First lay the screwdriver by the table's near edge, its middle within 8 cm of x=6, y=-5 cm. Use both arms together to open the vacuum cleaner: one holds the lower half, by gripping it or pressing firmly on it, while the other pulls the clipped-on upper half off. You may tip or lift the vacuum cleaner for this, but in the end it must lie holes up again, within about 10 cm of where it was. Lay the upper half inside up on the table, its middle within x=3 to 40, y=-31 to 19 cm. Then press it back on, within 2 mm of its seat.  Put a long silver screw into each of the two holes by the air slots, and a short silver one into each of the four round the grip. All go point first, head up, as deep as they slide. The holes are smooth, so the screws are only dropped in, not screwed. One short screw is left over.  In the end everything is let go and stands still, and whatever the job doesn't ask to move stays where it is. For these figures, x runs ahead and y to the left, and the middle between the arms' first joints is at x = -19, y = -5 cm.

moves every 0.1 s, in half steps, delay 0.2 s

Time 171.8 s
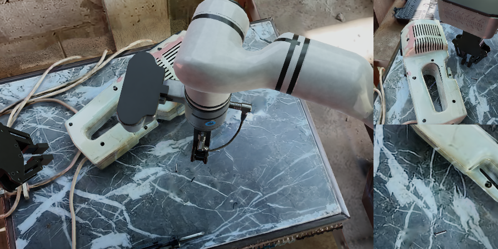C568 R503702319500600500517500599005e553617299 L451670306560574529544500410013e398624232

hold
hold
hold
hold
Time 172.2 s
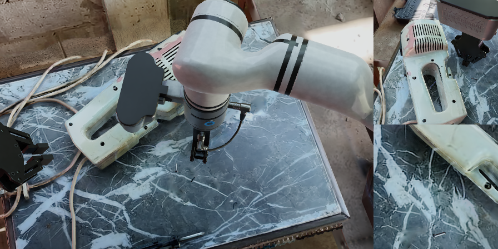C568 R503702319500600500517500599003e556616300 L451670306560574529544500410013e398624232

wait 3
R500478500503502510497
R498454500504502521497
R501444514507502531497
R500450520510504535497
R504456521510504537497
R504458521510502537497
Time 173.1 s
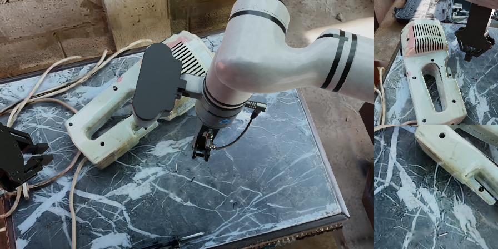C568 R501693319480598504517499599003e569616300 L451670306560574529544500410013e398624232

R506462523510502535497
R504464521510502535497
R502466518510502535497
R504470517510500535497
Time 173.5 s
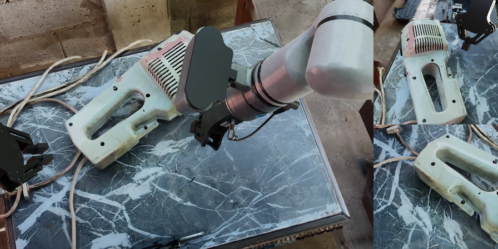C568 R500685322454588511517497598003e588619295 L451670306560574529544500410013e398624232

R504470517510500535497e567554453
R504472517508502535497e558560450
R501474514508500537497
R499474514508500537497
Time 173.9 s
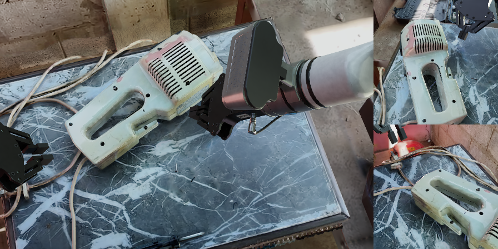C568 R499678325433572516517493598003e601628287 L451670306560574529544500410013e398624232

R498474516508502537497
R498472518508502537497
R496472522506502537497
R493474525506502537497
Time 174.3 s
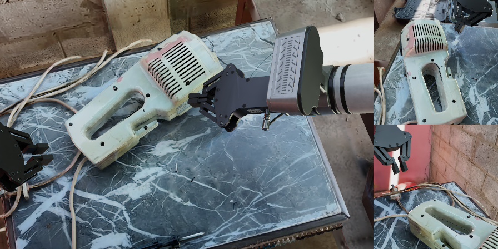C568 R498671328416550520517489598003e606641277 L451670306560574529544500410013e398624232

R493480525504502535497
R494486523501502528497
R494490519502502522497
R497492512503500514497
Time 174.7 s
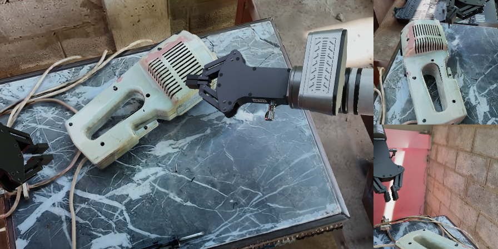C568 R497667333407528522520488597003e603653270 L451670306560574529544500410013e398624232

R499502506501500512497
R499506506501500510497
R500510504499502510497
R500508504501502510497
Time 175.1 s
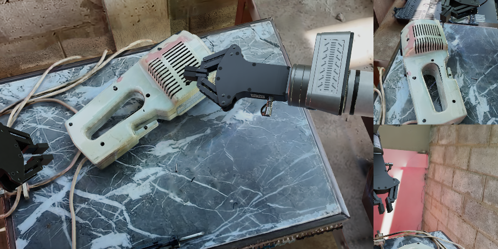C568 R496667335404519523521488597003e599659268 L451670306560574529544500410013e398624232

R502510504501500510497
R502508504501500510497
R500504504499500506497
hold
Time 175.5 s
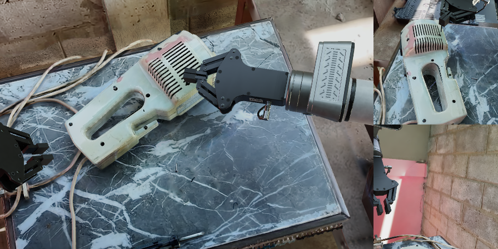C568 R496669336403512523522488597003e596663266 L451670306560574529544500410013e398624232

R502496502
R502496500
R502496500
hold
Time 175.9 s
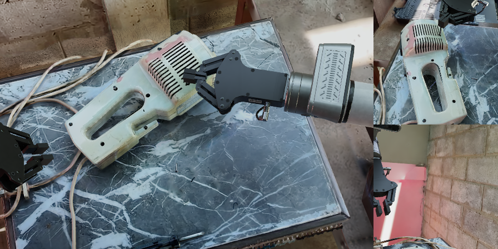C568 R496669336403511523522490597003e594664266 L451670306560574529544500410013e398624232

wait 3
R502504502
R502508502
R500508502
R498504500
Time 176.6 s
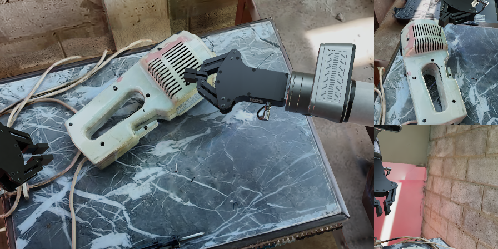C568 R496670336403511523522489597003e594664266 L451670306560574529544500410013e398624232

R498504500
R498506502
R498506502
R498506500
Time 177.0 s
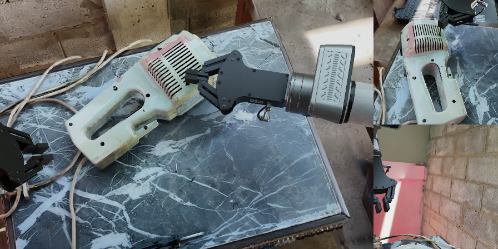C568 R496671336403511523522489597003e594664266 L451670306560574529544500410013e398624232

R498506500
R500508500
R500504500
hold
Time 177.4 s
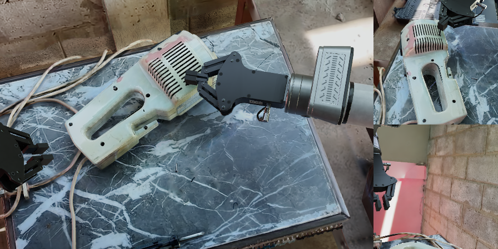C568 R496672336403511523522489597003e594664266 L451670306560574529544500410013e398624232

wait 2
R498504500
R500508500
R500512502
R500512502
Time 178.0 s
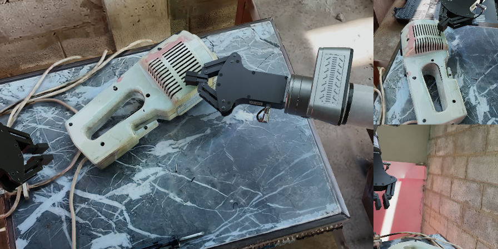C568 R496673336403511523522489597003e593665266 L451670306560574529544500410013e398624232

R498506500
hold
R500500500500500502514
R500500500500500502509
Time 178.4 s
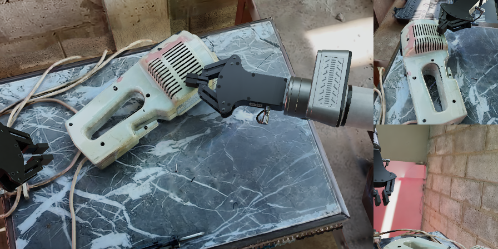C568 R496675337403511523522489597003e592665266 L451670306560574529544500410013e398624232

R498500500500500500506
hold
hold
hold
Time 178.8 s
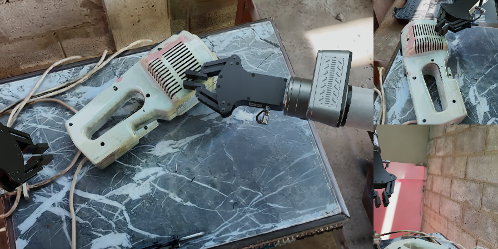C568 R496674337403510523522489597012e593665266 L451670306560574529544500410013e398624232

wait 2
R515482495
R529464491
R549460489
R564464487
R555474490
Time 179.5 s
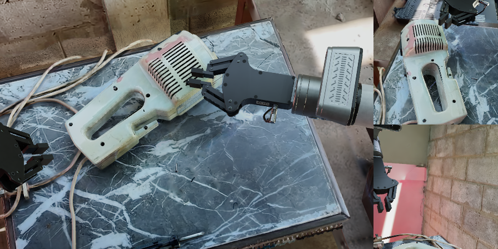C568 R501669335403510523522489597012e597663264 L451670306560574529544500410013e398624232

R555474490500500500528
R560470484500500500528
R555474490500502500517
R554476487
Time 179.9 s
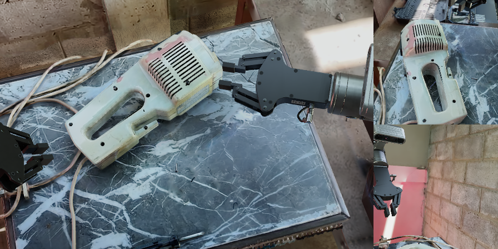C568 R513663332403510523522489597036e603660261 L451670306560574529544500410013e398624232

R556474486
R554474487
R531486493
R525490495
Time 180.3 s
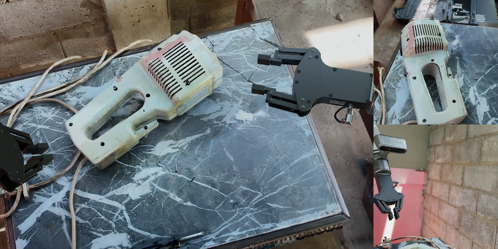C568 R523658330403510523522489597039e608657258 L451670306560574529544500410013e398624232

R527488493
R529486495
R523488496
R519490496
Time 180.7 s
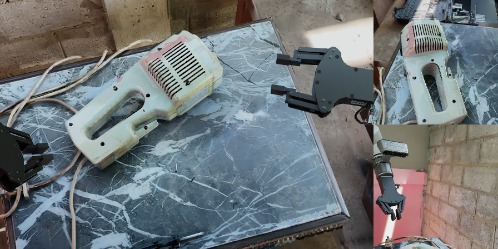C568 R528656329403510523522489597039e611655257 L451670306560574529544500410013e398624232

R517492496
R514494497
R512494497
R512494497
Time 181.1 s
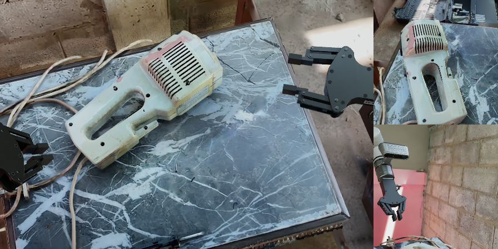C568 R530654328403511523522489597039e612654256 L451670306560574529544500410013e398624232

R512492497
R510494499
R506496499
R504498498
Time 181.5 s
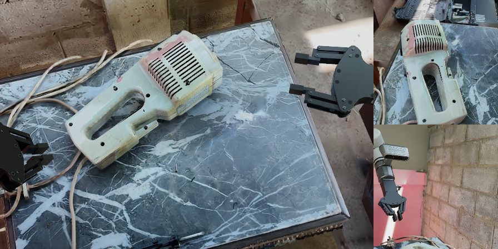C568 R532653328403511523522489597039e613653256 L451670306560574529544500410013e398624232

hold
hold
hold
hold
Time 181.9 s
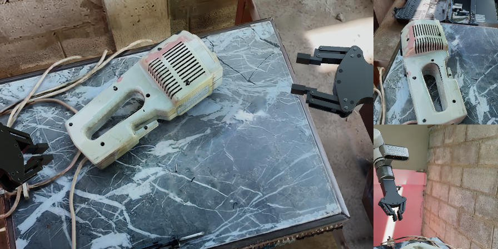C568 R533653328403511524522489597039e613653256 L451670306560574529544500410013e398624232

hold
hold
hold
hold
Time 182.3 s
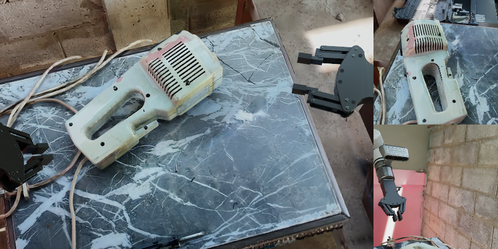C568 R533653328403510524522489597039e613653255 L451670306560574529544500410013e398624232

hold
hold
hold
hold
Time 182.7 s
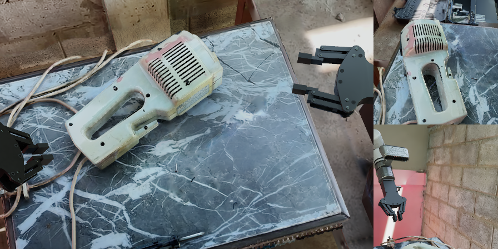C568 R533653328403510524522489597039e613653255 L451670306560574529544500410013e398624232

done
